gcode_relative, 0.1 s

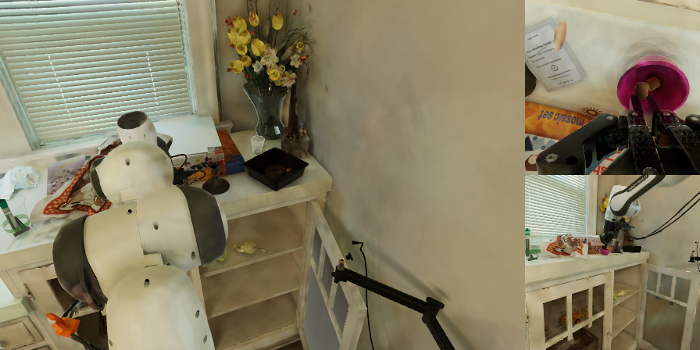R 757 -220 52, 33 -19 -92, 13 98 -15, 10. Camera -123 -2 718, 67 -46 -58, -57 -82 0

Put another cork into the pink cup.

G91 G1 X-0.1 Y0.2 Z0.4 A0.0 B0.0 C0.0 S23.2
